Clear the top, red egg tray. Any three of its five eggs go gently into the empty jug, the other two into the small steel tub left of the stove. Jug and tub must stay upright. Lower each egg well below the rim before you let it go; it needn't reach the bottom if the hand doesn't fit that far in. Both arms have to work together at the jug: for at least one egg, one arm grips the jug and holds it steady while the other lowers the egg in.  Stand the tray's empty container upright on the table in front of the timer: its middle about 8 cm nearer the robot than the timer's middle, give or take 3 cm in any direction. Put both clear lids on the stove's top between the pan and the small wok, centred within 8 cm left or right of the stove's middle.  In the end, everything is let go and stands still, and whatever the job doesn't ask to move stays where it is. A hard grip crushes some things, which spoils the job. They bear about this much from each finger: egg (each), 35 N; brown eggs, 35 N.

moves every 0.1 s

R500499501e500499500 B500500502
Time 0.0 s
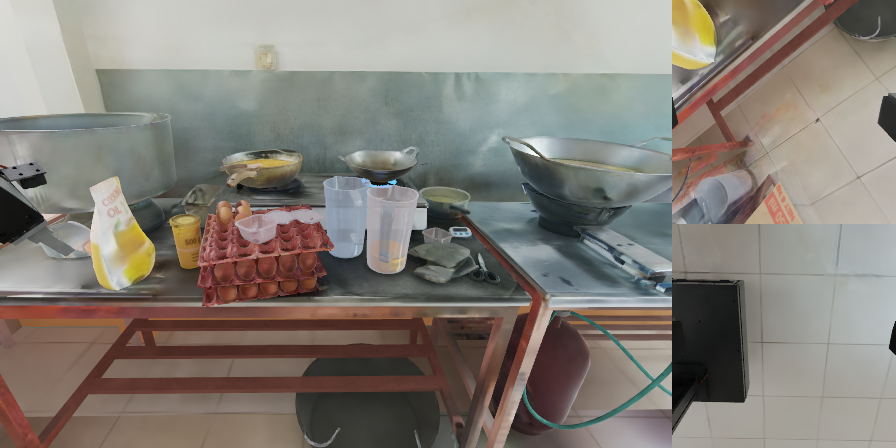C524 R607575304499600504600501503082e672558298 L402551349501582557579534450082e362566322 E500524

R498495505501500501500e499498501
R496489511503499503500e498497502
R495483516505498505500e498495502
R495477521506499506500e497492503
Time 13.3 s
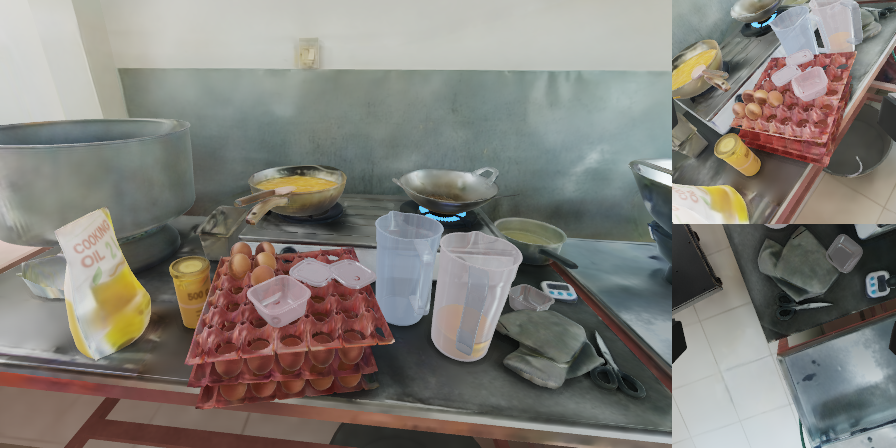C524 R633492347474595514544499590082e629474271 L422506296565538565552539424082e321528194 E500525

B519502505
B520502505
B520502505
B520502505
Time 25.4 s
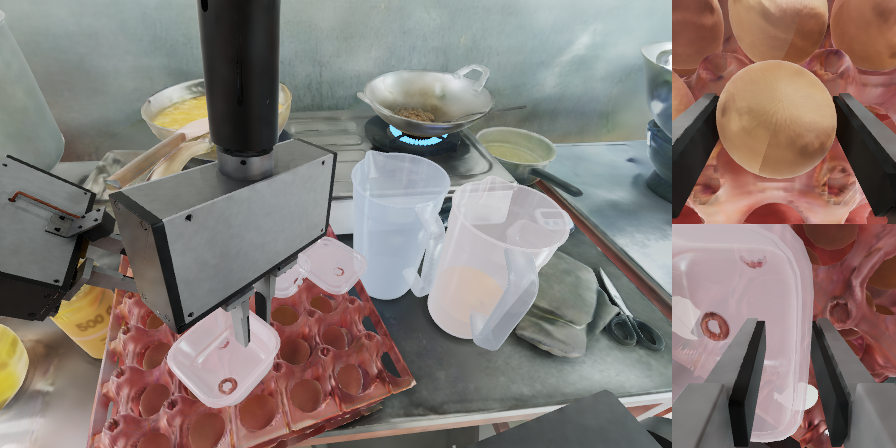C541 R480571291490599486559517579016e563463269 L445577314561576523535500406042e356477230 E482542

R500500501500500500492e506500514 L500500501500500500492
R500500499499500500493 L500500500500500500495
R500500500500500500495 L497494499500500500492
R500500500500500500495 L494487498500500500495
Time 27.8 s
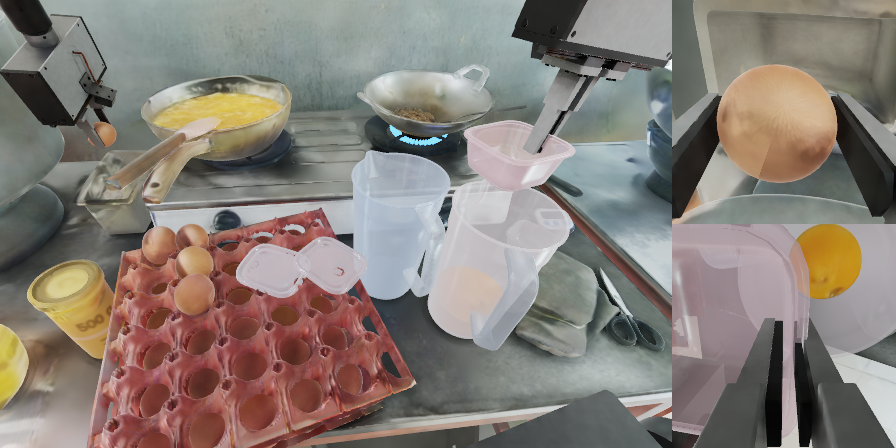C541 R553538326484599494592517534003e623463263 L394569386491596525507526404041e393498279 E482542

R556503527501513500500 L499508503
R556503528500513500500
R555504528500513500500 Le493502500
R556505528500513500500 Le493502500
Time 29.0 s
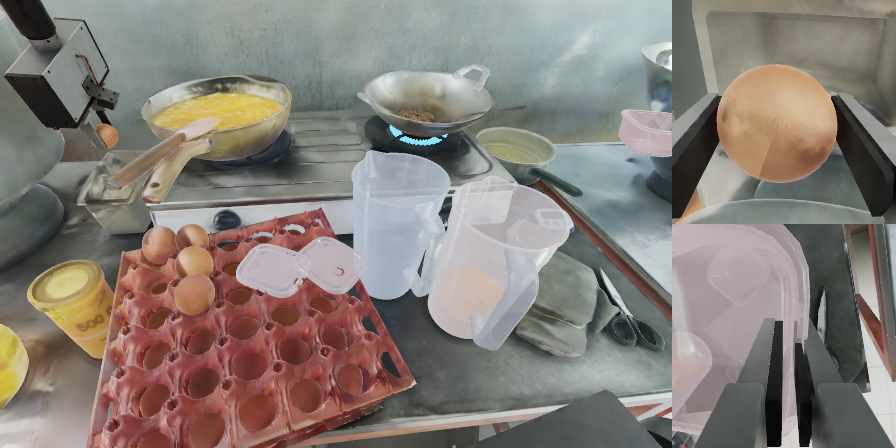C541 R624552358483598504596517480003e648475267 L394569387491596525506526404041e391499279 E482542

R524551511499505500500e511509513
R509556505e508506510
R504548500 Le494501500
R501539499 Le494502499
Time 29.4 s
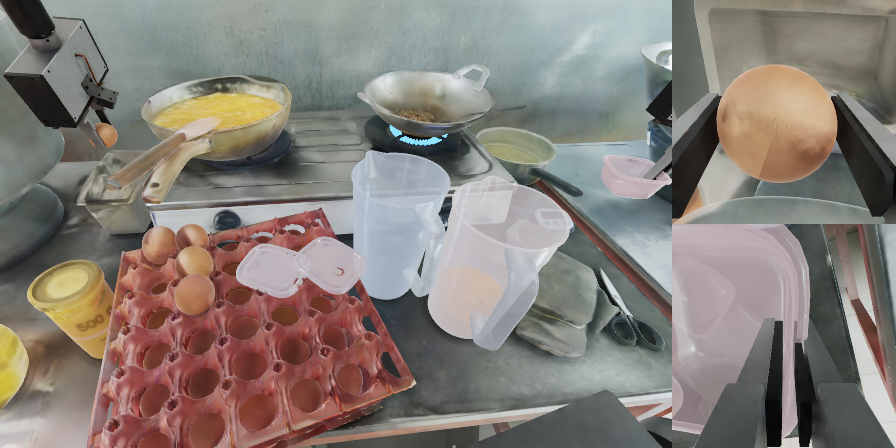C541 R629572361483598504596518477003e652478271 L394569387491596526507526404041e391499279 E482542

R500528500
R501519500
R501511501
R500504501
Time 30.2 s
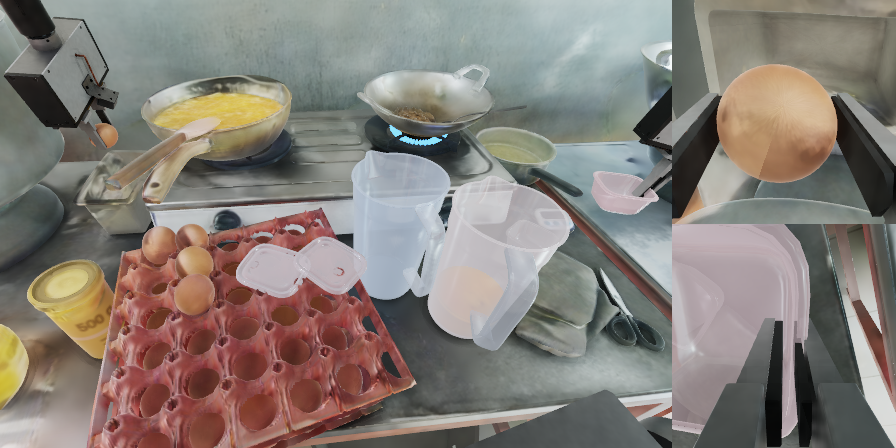C541 R629579360483598504596518477003e653480273 L394569387491596526507526404041e390499280 E482542

R500502501
hold
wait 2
R501507501 L498506501
R502514503 L497513503
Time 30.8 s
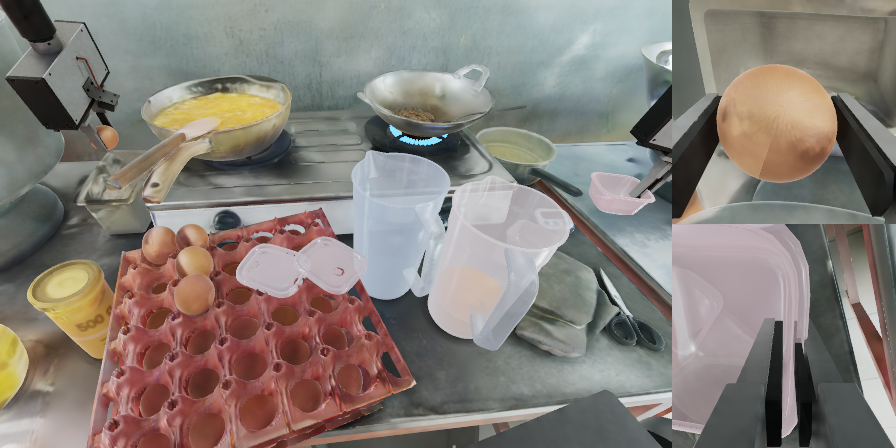C541 R629580361483598505596517477003e654480274 L394571387491596525507526404041e390500280 E482542

R502525502 L495525506
R502535501 L493534508
R501537500 L494539509
R500535499 L496540510
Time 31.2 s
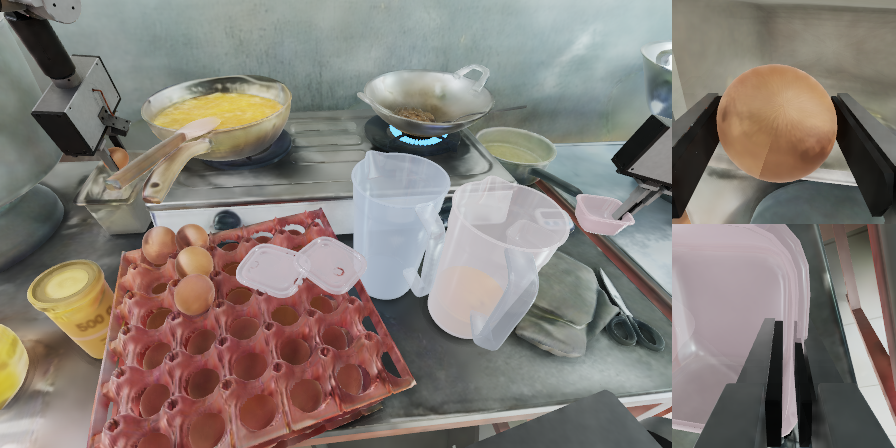C541 R630595362483598505596517477003e657484278 L391585391491596525507526404041e388506284 E482542

R499528499 L497536508
R499521499 L497531507
R500516499 L497525506
R500512499 L498520505
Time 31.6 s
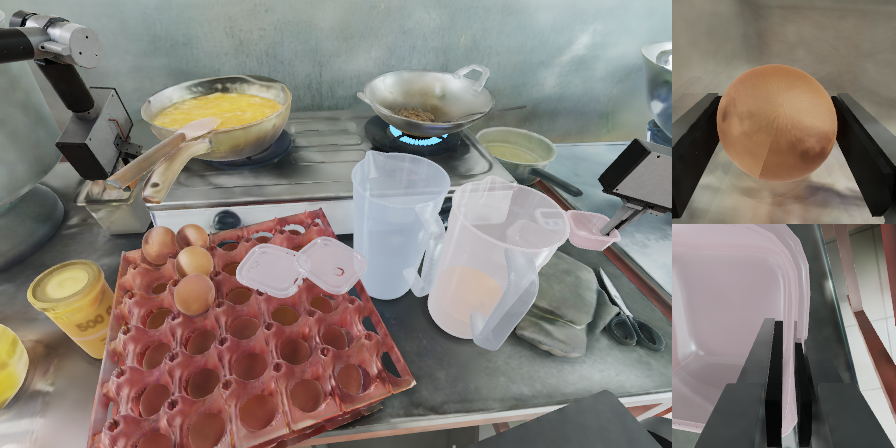C541 R630603362483598505596517477003e658486282 L390598394491596525507526404041e387513287 E482542

R500510499 L499516504
R500509499 L499513503
R500505500 L499507501
L500502500
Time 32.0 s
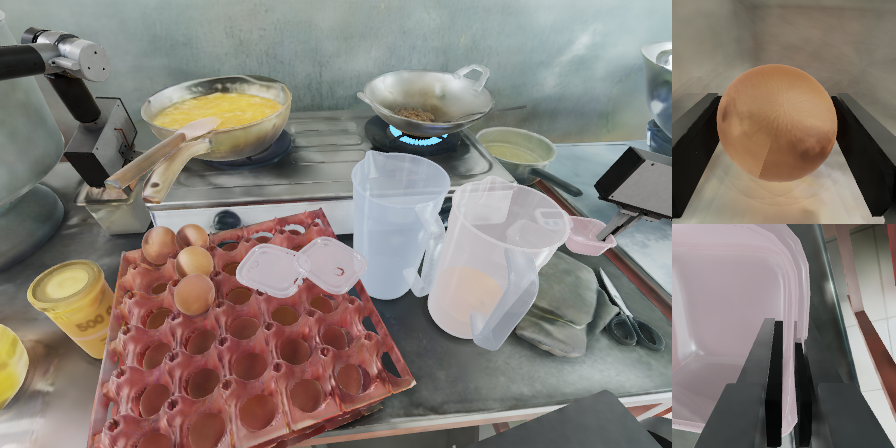C541 R629606362483598504596517477003e659487283 L390602395491597525507525404041e387516289 E482542

hold
hold
hold
R500500500500501500540 L500500500500500500514
R500500500500501500540 L500500500501500500510
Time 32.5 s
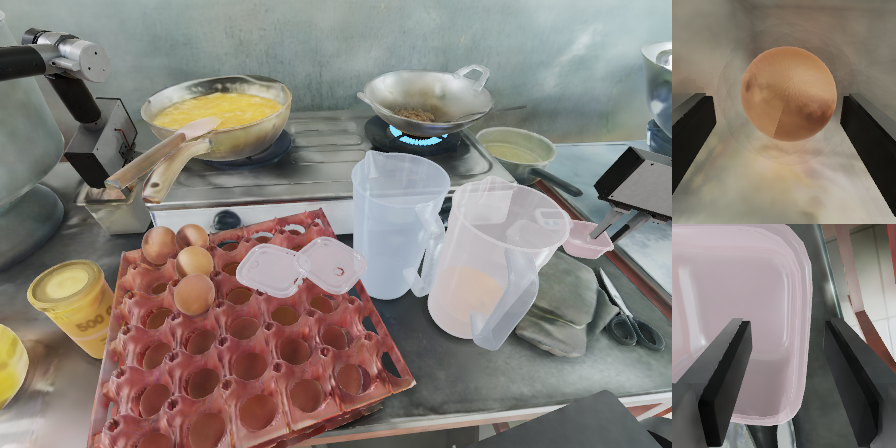C541 R630606362483598505596518477036e659487283 L390603395491596525507526404052e387516289 E482542

R501493500500500500540
R502485499500500500539
R503472500500500500518 L501492498
R504462500 L502484496
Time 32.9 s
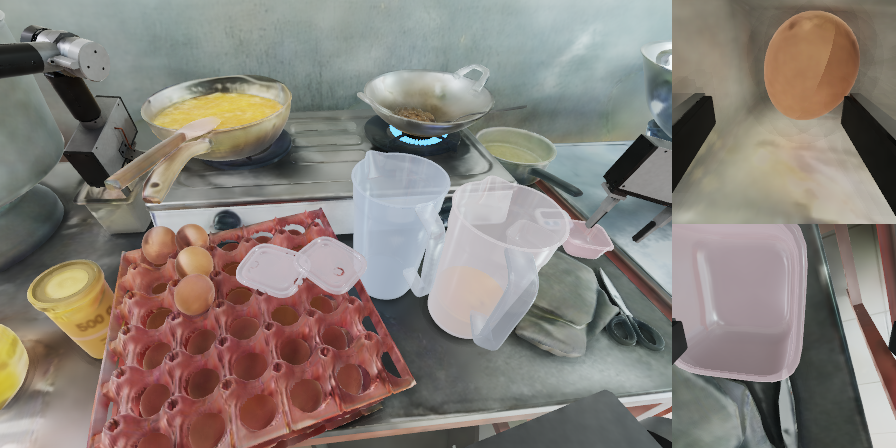C541 R630598361483598503596517477081e657485280 L390600395491596525506526404051e387514288 E482542

R502450501 L503468492
R499441502 L504455488
R499438503 L505445487
R499437503 L506440486
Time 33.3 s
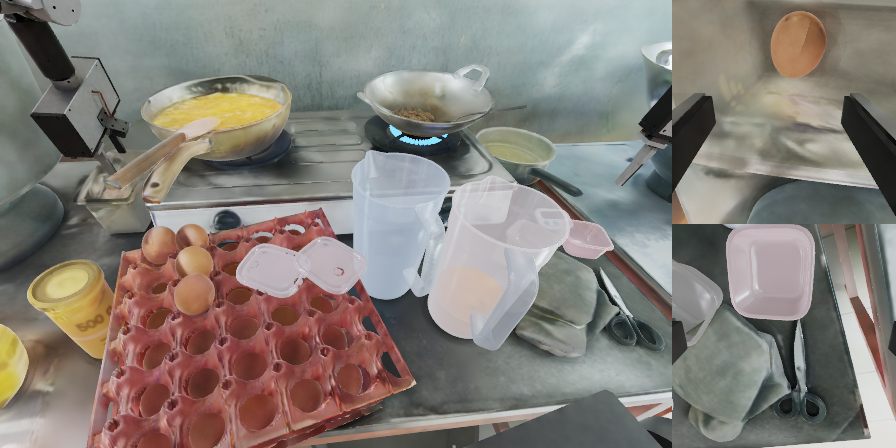C541 R630576361483598502596517477081e653480273 L391584390491596525507526404051e388505283 E482542

R493439500502499499500 L508441480500500498500
R486440498502497499500e476482488 L511444475500499496500
R470453490502493499500e475482485 L516461461500498489500
R457467484504490499500 L521478448500497483500
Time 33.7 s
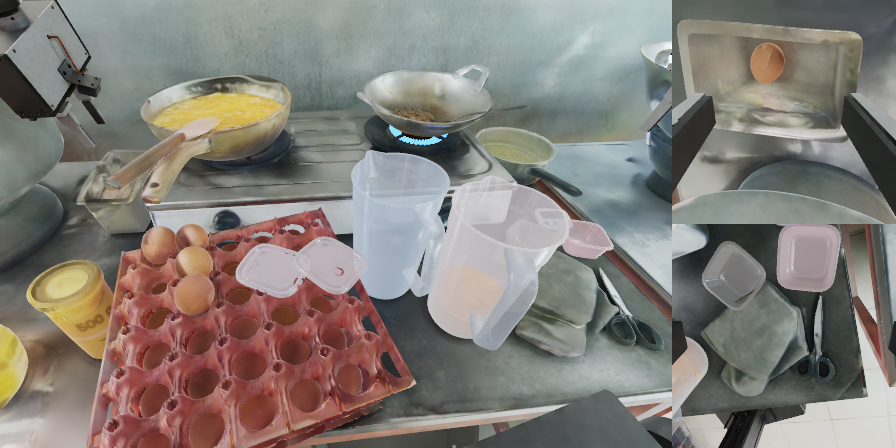C541 R620550358483598505597517485081e644473267 L398562375503597524512523403051e382490269 E482542

R448483479504487499500 L520485442499495480500
R444495477504486499500 L520489441499495479500
R443499476504485499500 L520489441499496479500
R443500476505485499500e484492486 L520491440498496479500
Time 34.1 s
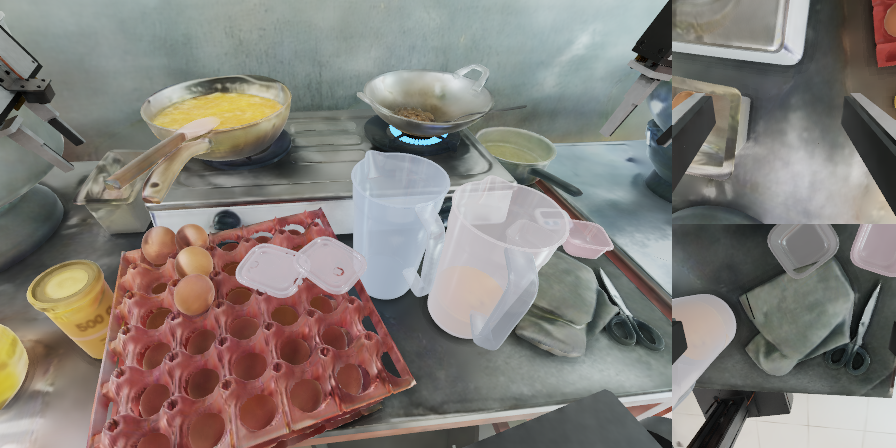C541 R596547348483598507598516508081e639470260 L408557349532592522525514404051e362482246 E482542

R443501476505485499500e482492488 L522491441498495479500
R444501476504485498500 L522491441498495479500
R443501476504485498500 L526502450499496482500
R443501476504485498500 L532513459499496484500
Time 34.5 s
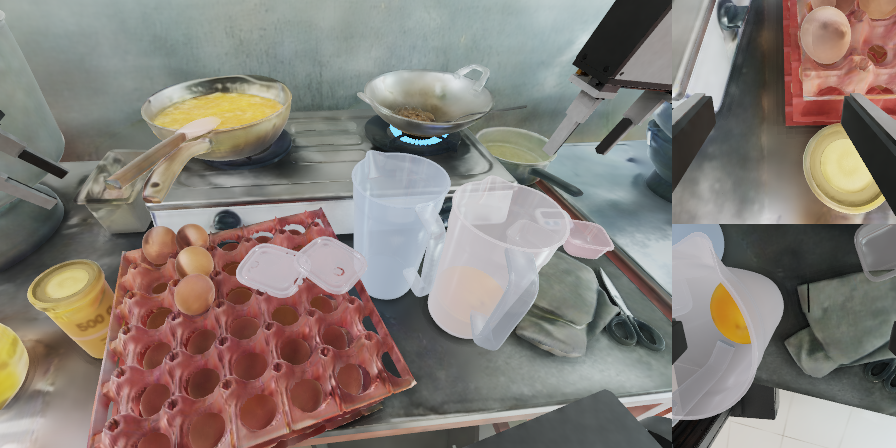C541 R573547339483598510595514528081e633467256 L417555329554581523533505406051e347483228 E482542

R443501476504485499500 L530521477499498490500
R443502476504484499500 L524525494500499496500
R444501476504484498500 L518520500
R443501476505485498500 L511514501
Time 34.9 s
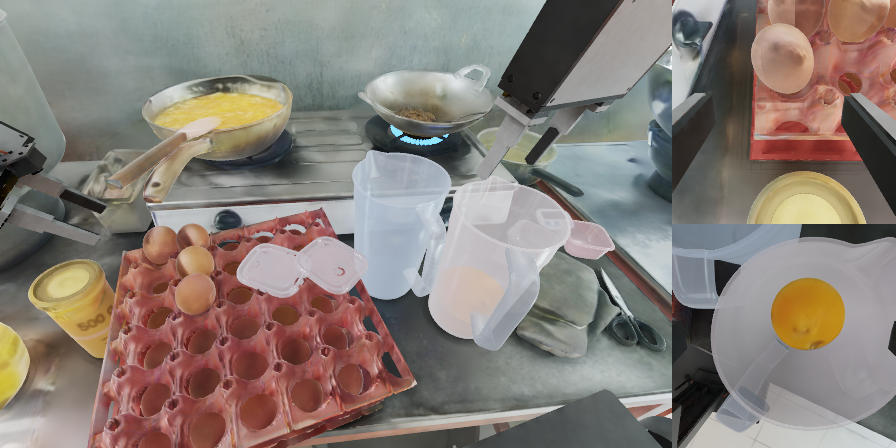C541 R545547328481597513584509553081e622463257 L429564323561576523535501406051e345484228 E482542

R443502476505485498500 L505508500
R443502476504485498500 L502503498
R443503477504486499500e469494509
R443504477504486499500e467495509
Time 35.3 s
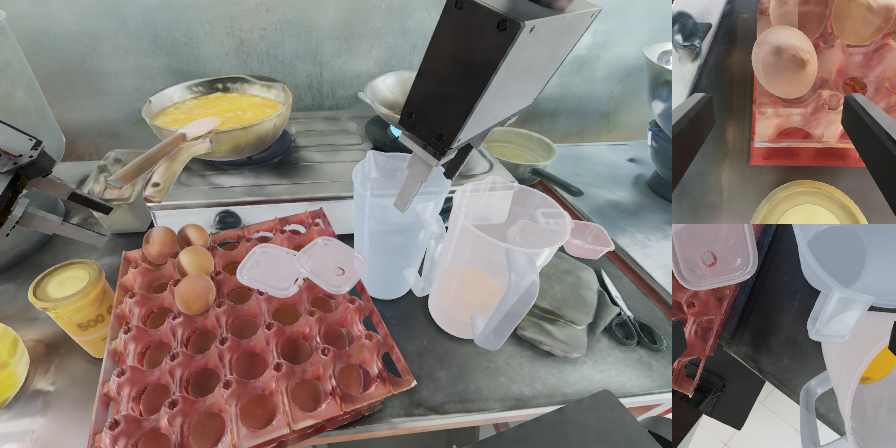C541 R520548318480597515570503571081e609460259 L429565324561576523535500406051e346484229 E482542

R449516481503488499500
R455528487503490498500
R471533495501494498500
R484534501
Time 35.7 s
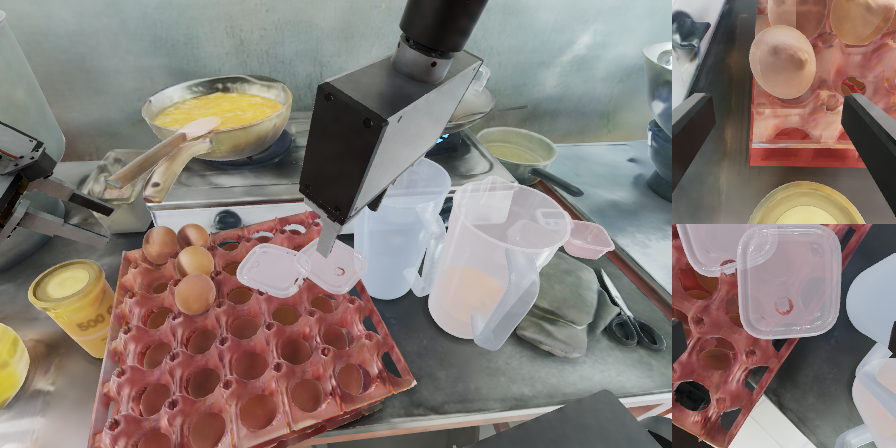C541 R503558314479596516561500580081e595459263 L430566323561576523535500407051e346484229 E482542

R492526501
R497518501500499500500e495501513
R499509501e501501511
R500502500
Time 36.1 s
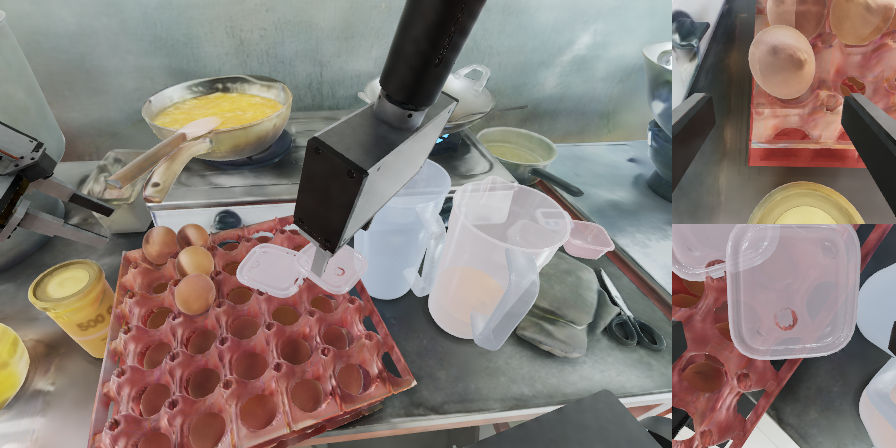C541 R502565315479597515560500580081e592459268 L430566323561576523535500407051e346484229 E482542

hold
hold
R500506501499500502500 L506505502
R499512503498500504500 L513510504
R499517504498500505500 L518514505
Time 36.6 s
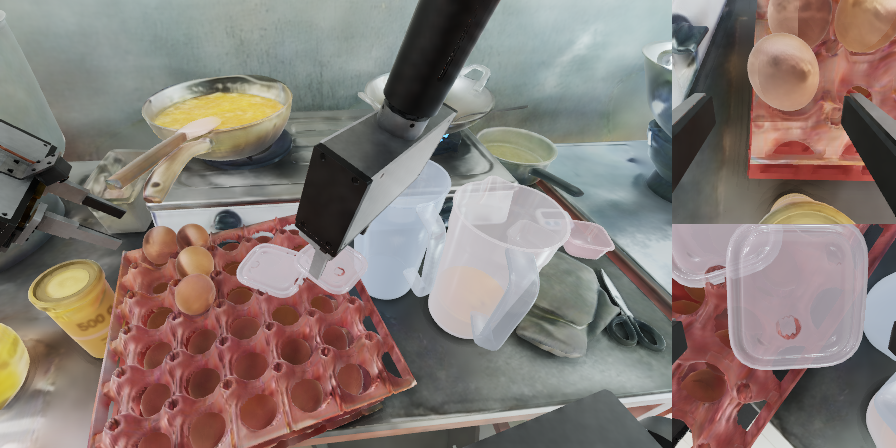C541 R501567315475596514559504580081e594459271 L433568325561576524536500407051e347484231 E482542

R498520505498500505500 L519516506
R498518503499500503500e503504523 L516516504
R497515502e499503519 L512515503
R497512500 L510513503
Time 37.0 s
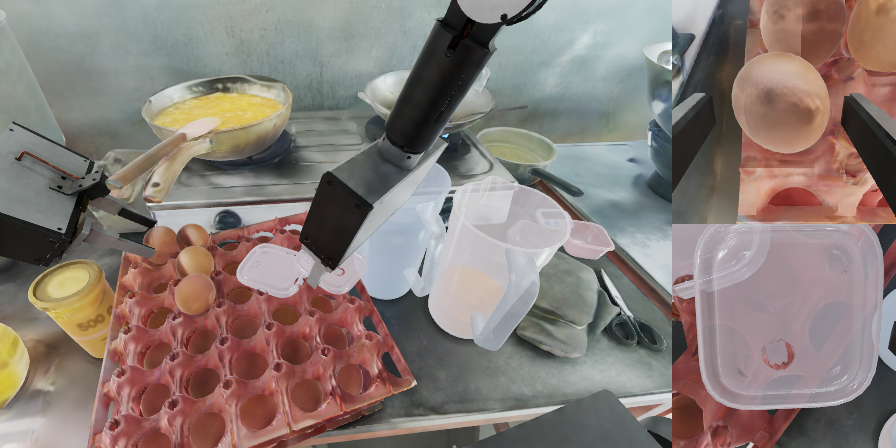C541 R500574317471595514559507580081e595460278 L439574327561576524536501407051e351484237 E482542

R498511500 L508511503
R498506500 L504506501
L501502500
hold
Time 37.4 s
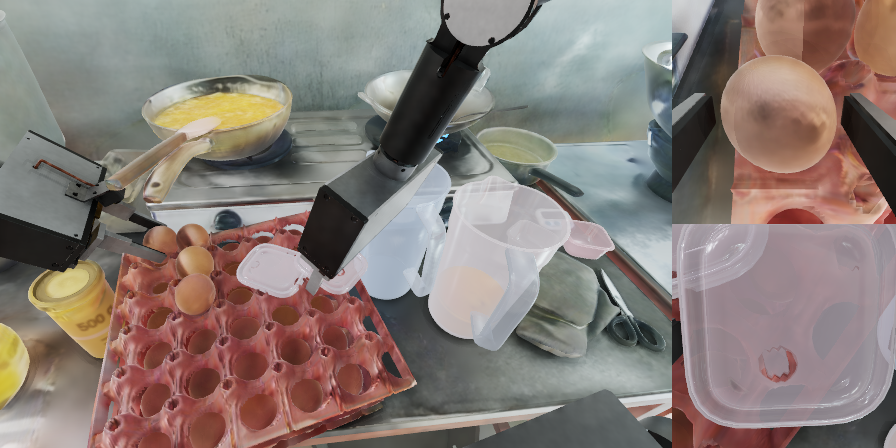C541 R499577317471595513559507580081e595461282 L441577327561576523536500407051e352484240 E482542

hold
R500500500500500500495 L500500500500500500495
R500500500500500500495 L500500500500500500495
R500500500500500500492 L500500500500500500492
R500500500499500500492e504503509 L500500500500500500492
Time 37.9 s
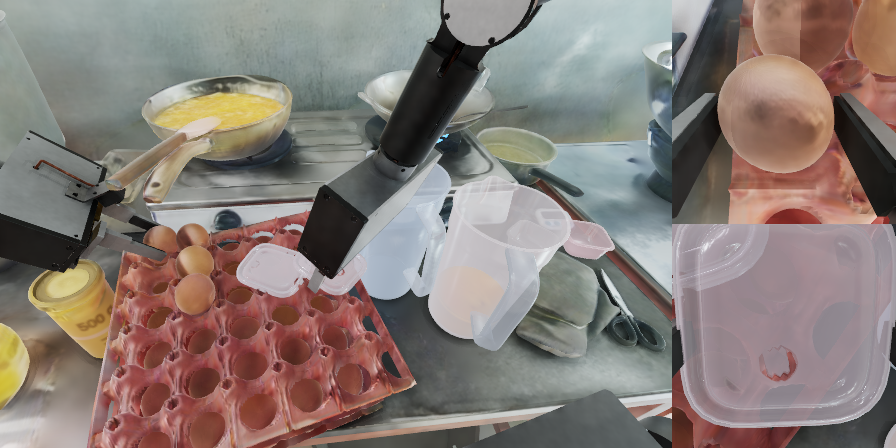C541 R499577317471595513559507580074e595461283 L441577327561576523536500407043e352484240 E482542

R500500500500500500492e504503511 L500500500500500500492
R499500500500500500495 L500500500500500500495
R500492500500500500495 L497493499500500500495
R500484501500500500506 L494486497500500500506
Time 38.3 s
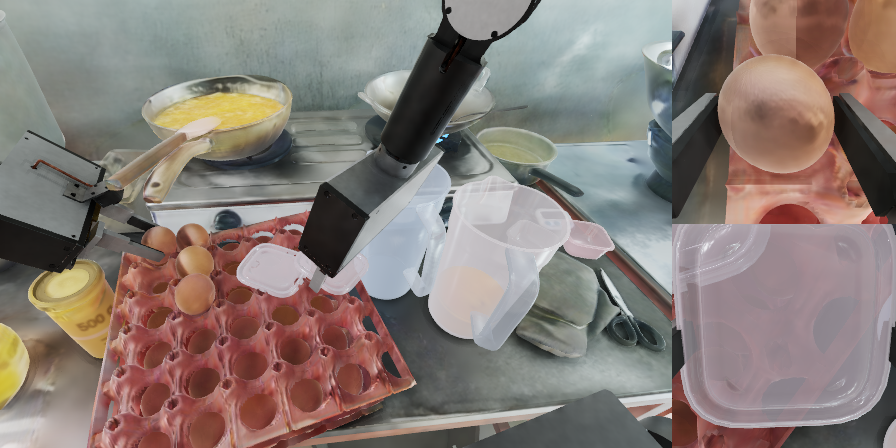C541 R500576317472595512559507580073e596461284 L441577327561576523535500406043e352484239 E482542

R500468501 L487476495
R500457501e519502498 L481468493
R497451516502498500500e514503508 L470460494500500501500
R495449530502496499500 L461454494500501503500
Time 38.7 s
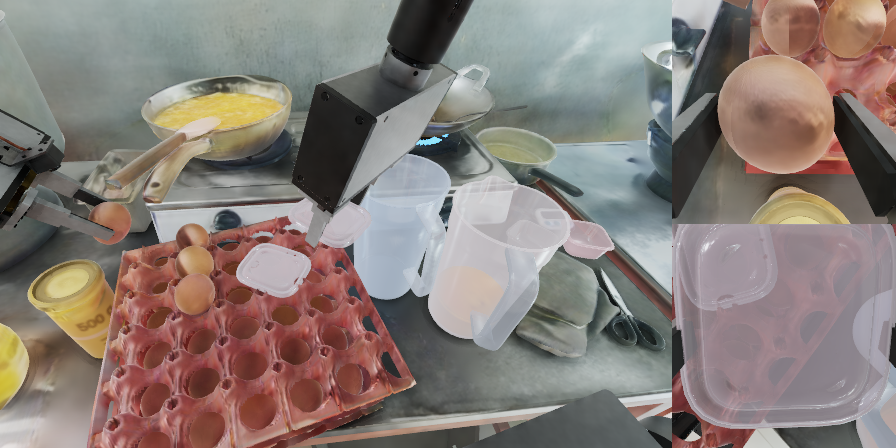C541 R499556320472595513556506582073e601462284 L430561323560577521535499406043e349482231 E482542

R493464548503494499500 L458470518502502511500
R493479560503492498500 L458488542503503519500
R494492564503491497500 L463501551503505523500
R493499566504491497500 L467509554502505524500
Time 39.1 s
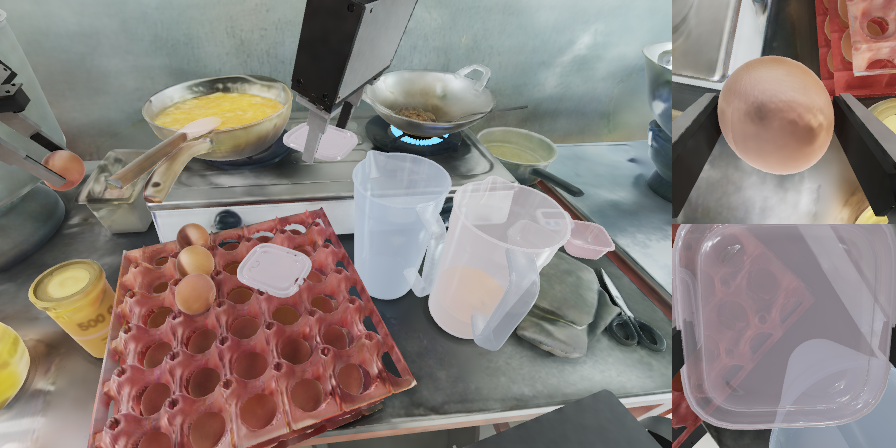C541 R496547345473595514544499590073e596466297 L412555341536590523527513405043e359480239 E482542

R493503565503492497500e476516537 L469511556502505524500
R494505565503492497500 L469511556502505524500
R495513565503492496500 L470511554502505523500
R494520563503492496500 L470511551502505522500
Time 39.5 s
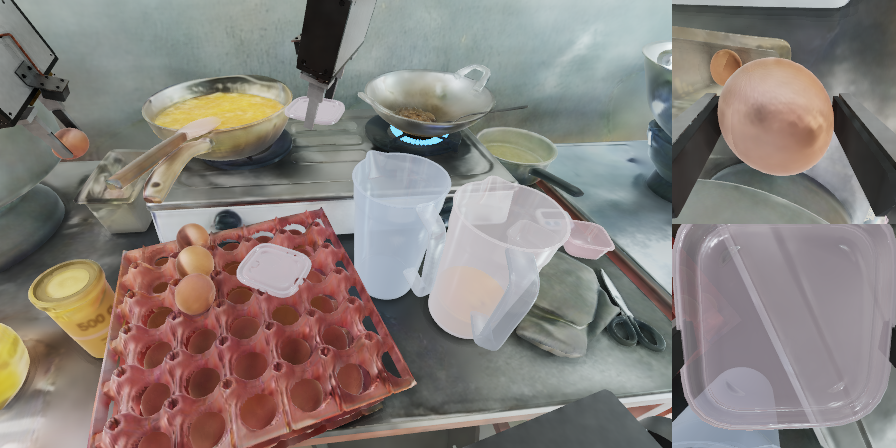C541 R493549369475596515531493595073e587472311 L399559362507597524515523404043e374482257 E482542

R496527561502494497500 L478517540501503516500
R499532559501496498500 L486523528500502510500
R503534556 L493521516500501505500
R506534553 L497517507
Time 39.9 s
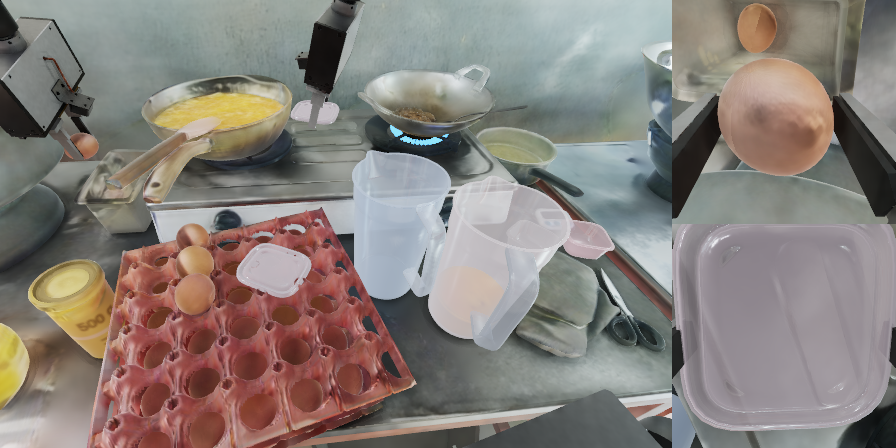C541 R492561397476596516522490597073e577486327 L391568375491596525507526404043e382489269 E482542

R506530544 L499508502
R506525535 L500502500
R505518525
R504513517
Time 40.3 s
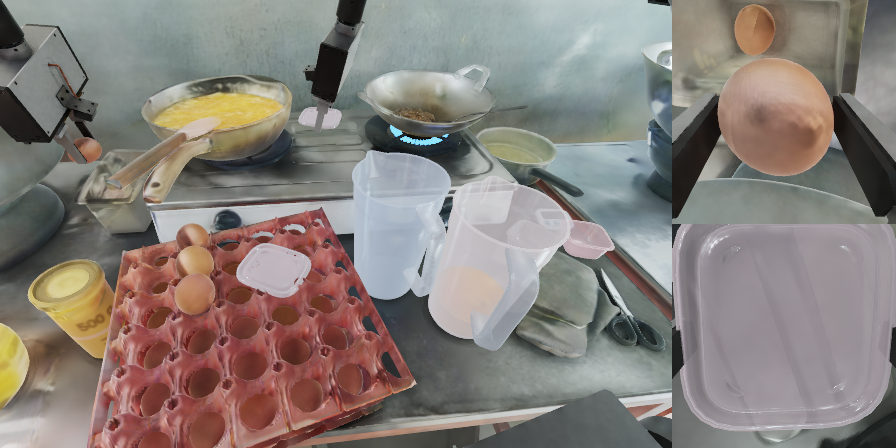C541 R493569410477596516522490597073e573495335 L391570376491596525507526404043e382490269 E482542

R504509509
R504505504
R504503502
R503503502
R503503502
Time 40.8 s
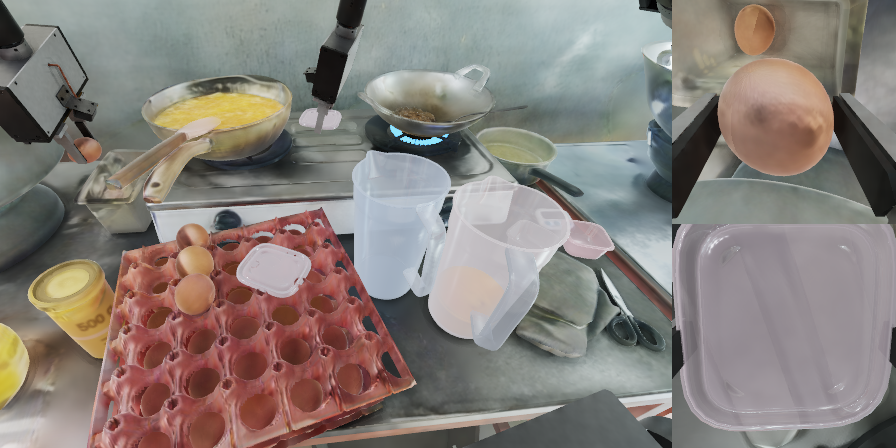C541 R493570412477596515522490597073e573497336 L391570376491596525507526404043e382490269 E482542

R503503502
R502502501
R502501501
R501501500
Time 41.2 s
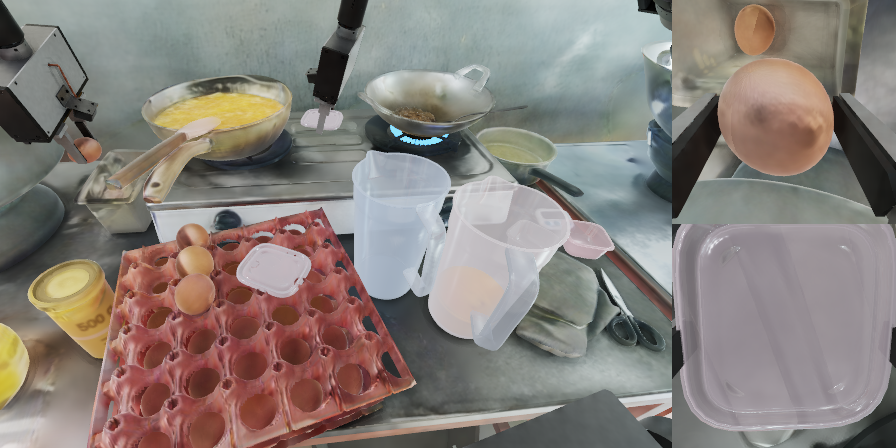C541 R494571412477596516523490597073e573497337 L391570376491596525507526404043e382490270 E482542

hold
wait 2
R498508505 L500507504
R495516509 L500513507
R494522510 L501525510
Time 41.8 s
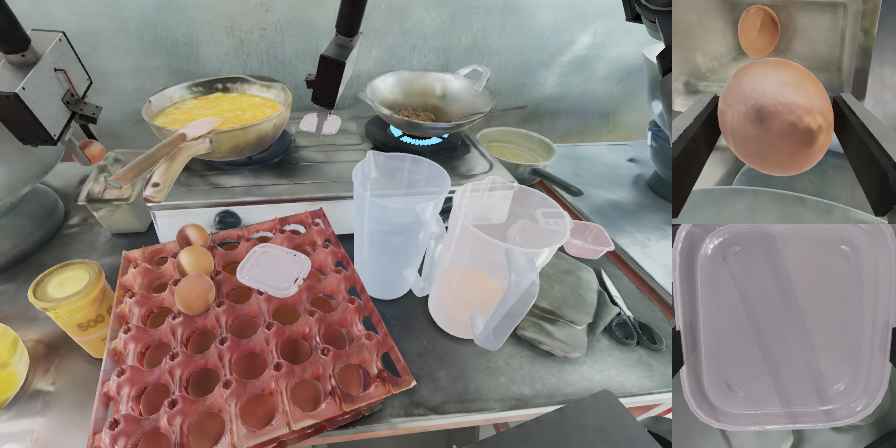C541 R492575415477596515524490597073e571500338 L391573378491596526507526404043e383492271 E482542

R494525510 L500534513
R496521506 L498540512
R497515502 L496541511
R498508500 L496537508
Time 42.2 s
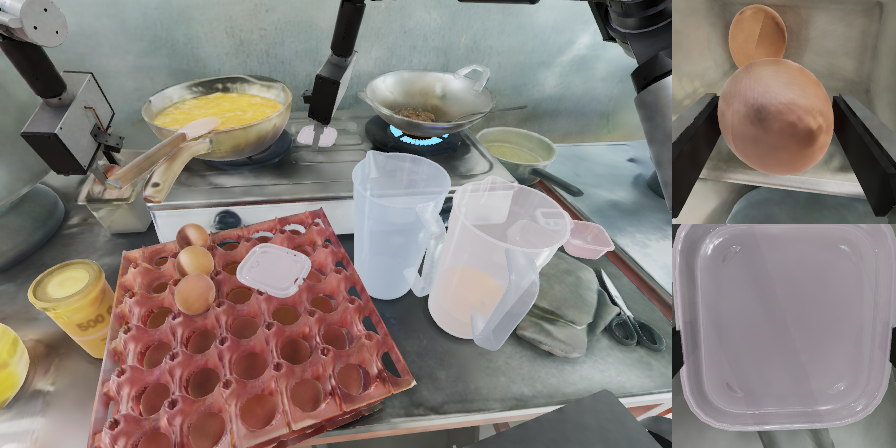C541 R491583417477596515524490597073e569504341 L391589383491596526507526404043e382500278 E482542

R499503500 L497532507
L498526506
L498520505
L498516503
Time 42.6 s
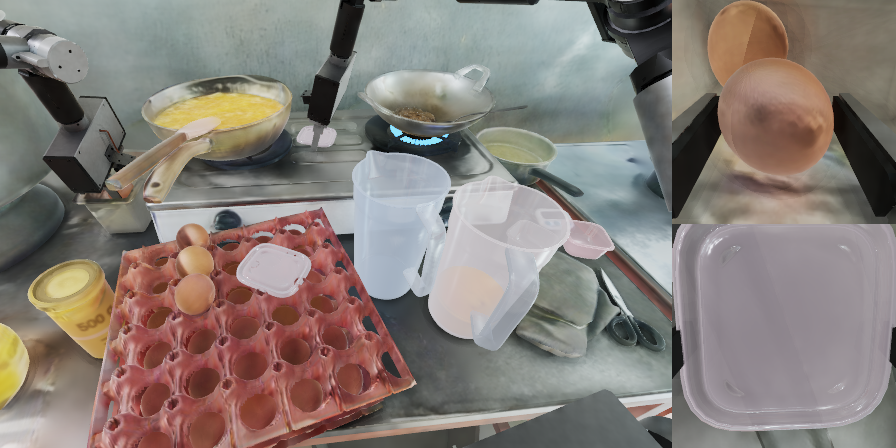C541 R490583417477596515524490597073e569505341 L390599386491596525507526404043e382505281 E482542

L498513503
L499507502
L500502500
hold
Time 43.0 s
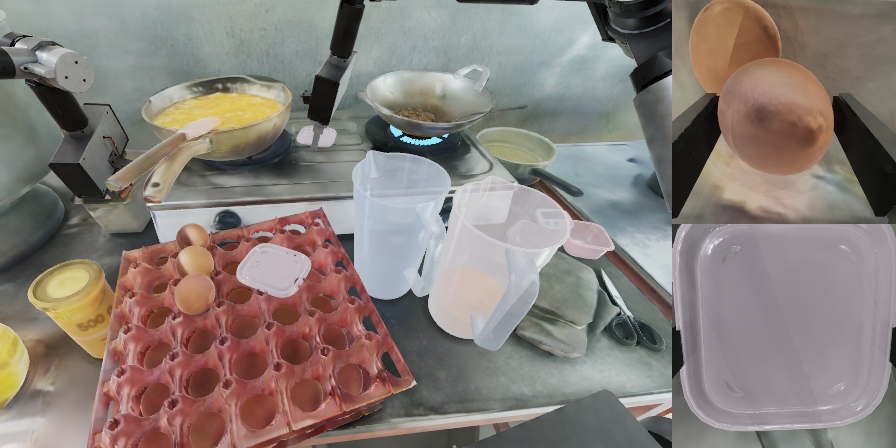C541 R490583417477596515524490597073e569505341 L389602386491596525507526404043e382507282 E482542

hold
R500500500500500500514 L500500500500500500514
R500500500500500500509 L500500500500500500508
hold
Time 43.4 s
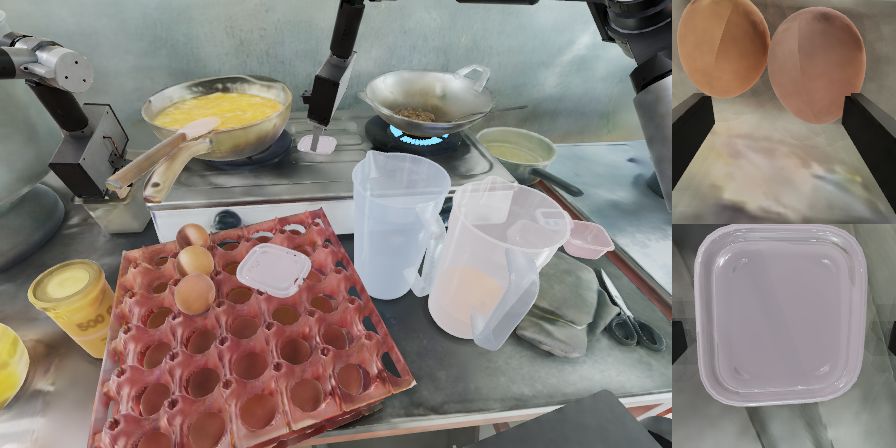C541 R490583417477596515524490597081e569505341 L389602386491596525507526404052e382507282 E482542

R500499500
R502492498 L501494498
R504486497 L501487496
R505475493 L503472493
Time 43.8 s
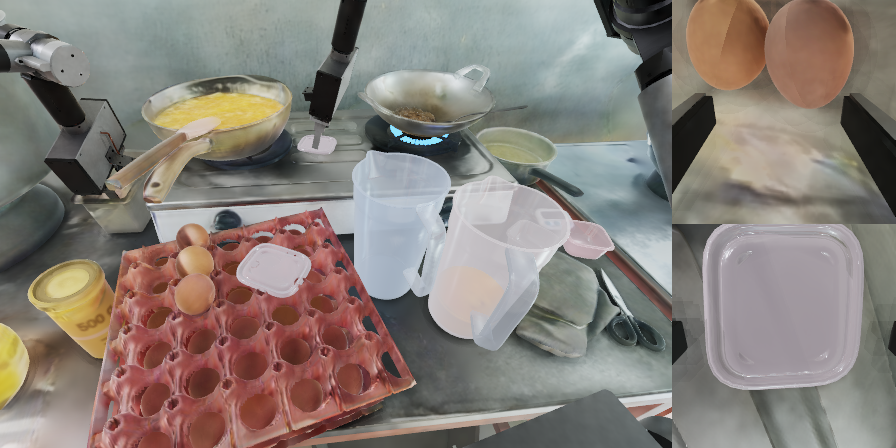C541 R492579416478596515524490597081e570502339 L390598385491596525507526404051e382504281 E482542

R506467490 L504461490
R502465473 L505451489
R498465457 L505444487
R496466450 L506442486
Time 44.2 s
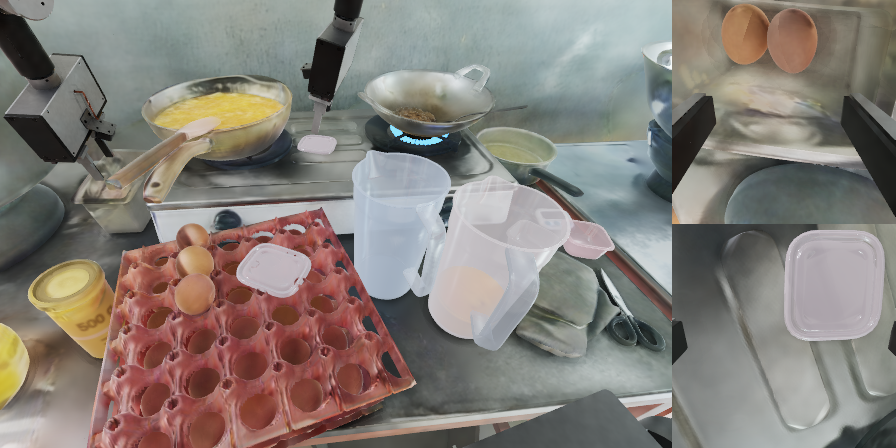C541 R492565402478596515524491597081e575490331 L392577379490596525507525404051e383494274 E482542

R496469447 L506443486501499499500
R495475445500501501500 L508444484500494491500
R494480443499502501500 L511445482500490485500
R494486441498502500500 L512447482500486480500
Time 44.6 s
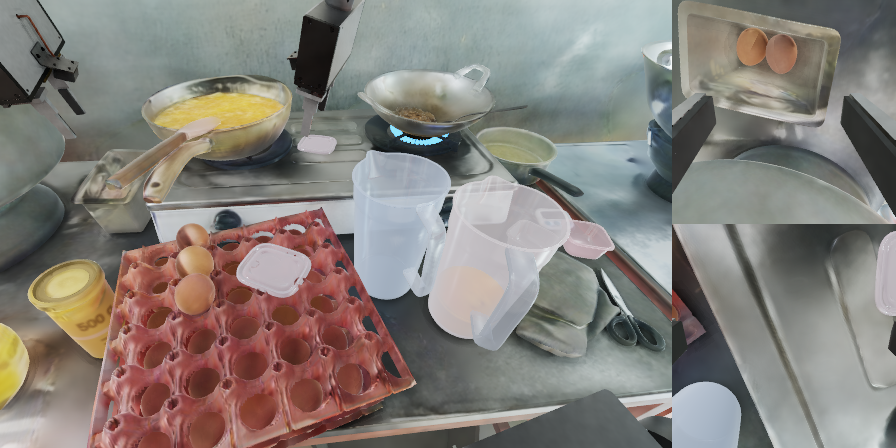C541 R490556378477596514526492596081e581478318 L396553372504597524522522405051e381487266 E482542

R493490440498502500500e506475464 L512449481499483476500
R493492440498502501500e505477463 L511453483499484476500
R494492441499502501500 L510457484500485478500
R494492440498502500500 L507465486500488483500
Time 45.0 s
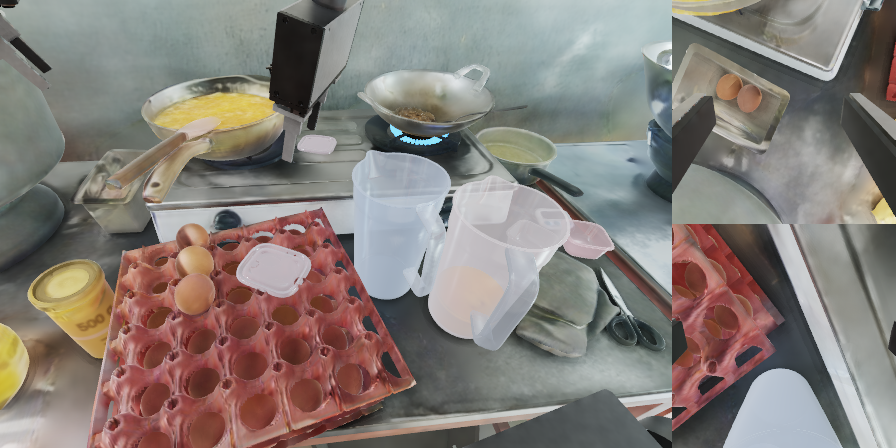C541 R486552351476596512530496595081e583469303 L401534364530592526550508414051e373484258 E482542

R493493440498502500500 L506471488499491486500
R493494441499503501500 L505480492500493490500
R493494440498503501500 L502487495500496494500
R490507448 L501493497500498497500
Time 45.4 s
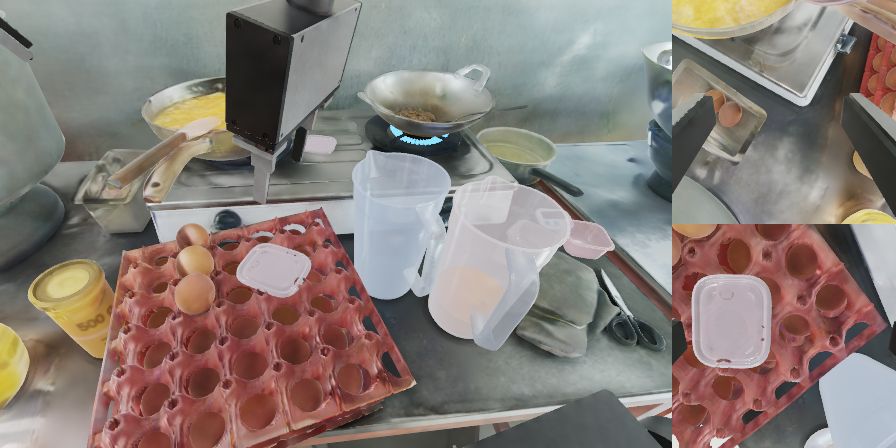C541 R483550328476597510534499594081e585464291 L403526361540587528558500418051e369482253 E482542

R488521457499501500500
R490529475
R492531491e484501496
R495524497e487501498
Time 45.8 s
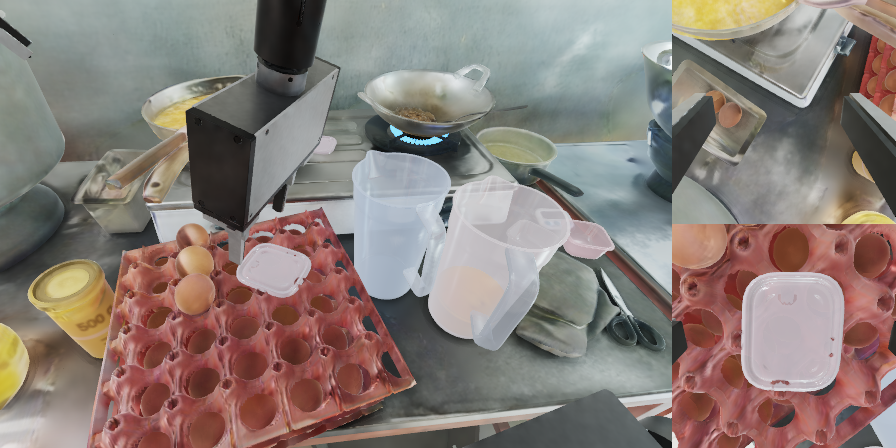C541 R478562316475596509535500594081e579463286 L403526361540587529559500419051e369482253 E482542

R497516500
R499508501
R500502500
hold
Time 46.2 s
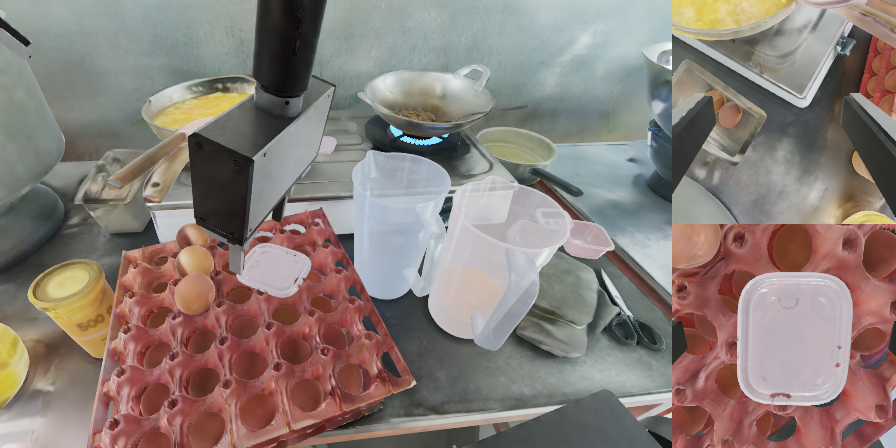C541 R477565316475597509535500594081e577463287 L403526361540587529559500419051e369482253 E482542

hold
R501506501500501500500
R501512502
R501518502499502501500
R500520502
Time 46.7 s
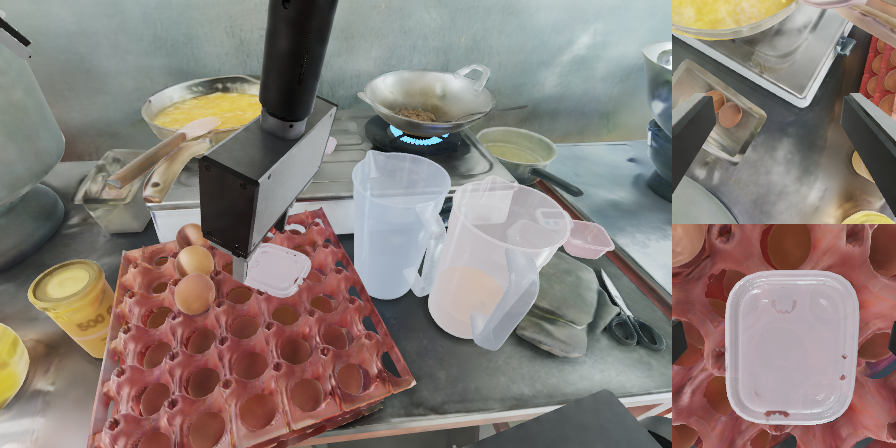C541 R477570317474596509536501593081e576464288 L403526361540587529559500419051e369482253 E482542

R499518501
R497516501
R497513501
R498511501
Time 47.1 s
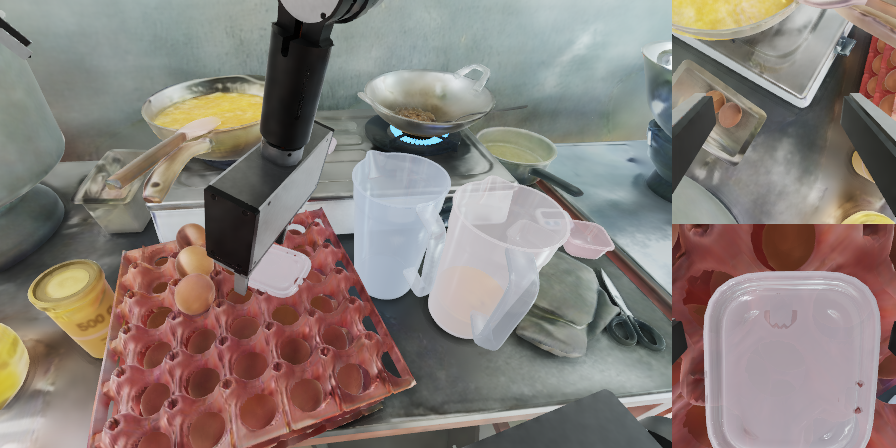C541 R476576318474596509536501593081e573465290 L403526361540587529559500419051e369482253 E482542

R499506500
hold
hold
hold
R500500500500500500495
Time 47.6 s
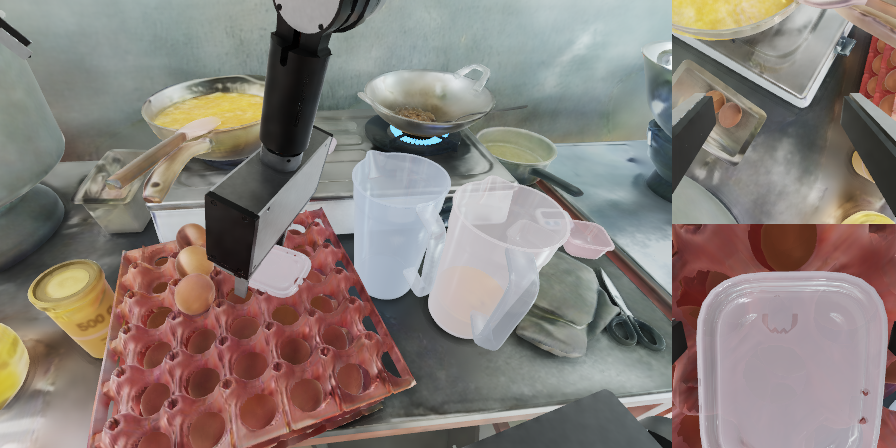C541 R476577318475596509537501593081e573465290 L403526361540587529559500419051e369482253 E482542

R500500500500500500495
R500500500500500500492
R500500500500500500492
R500499500500500500492
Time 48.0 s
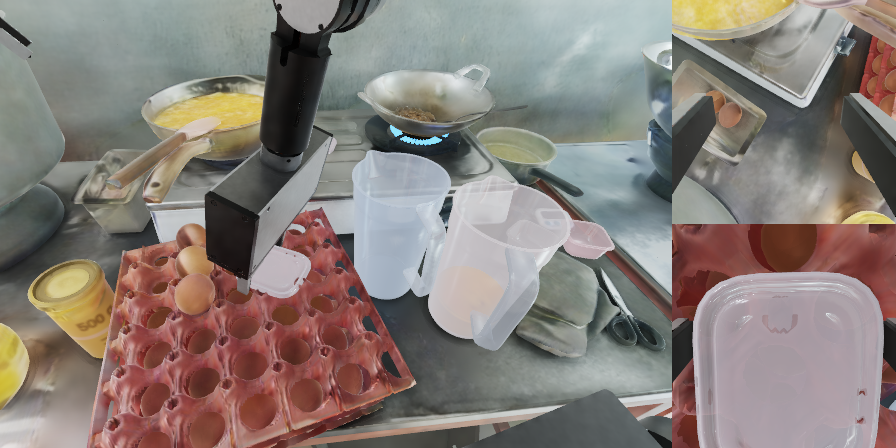C541 R476577318475596509537501593071e573465290 L403526361540587529559500419051e369482253 E482542

R500499500500500500492
R500492500500500500492
R500485500500500500495
R500470501500500500495
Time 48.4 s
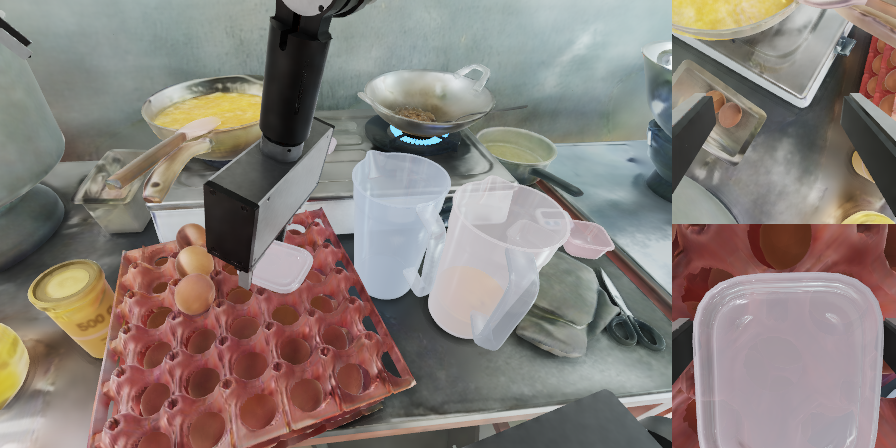C541 R477573318476597508537501593070e574465290 L403526361540587529559500419051e369482253 E482542

R500458501500500500506
R502458518501495501500
R507461534501490501500
R511480548500487501500
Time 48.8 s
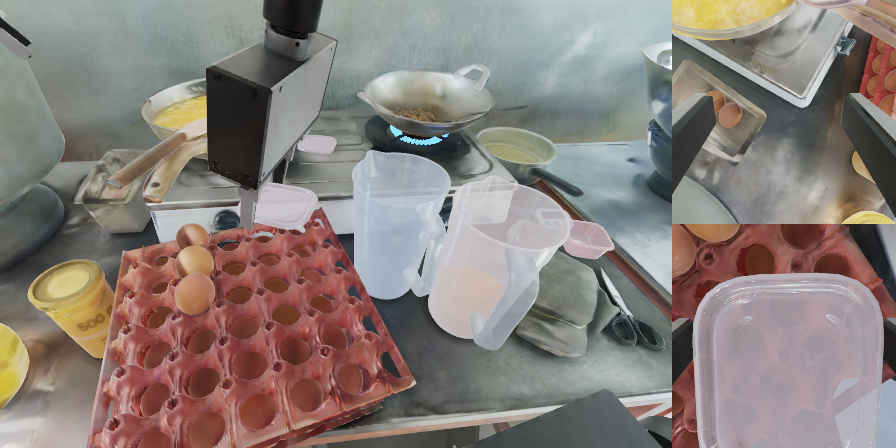C541 R479556328474596507526500597070e581466295 L403526361540587529559500419051e369482253 E482542

R514499558500484500500
R515505560499483500500
R515505561499483500500
R515506561499483500500
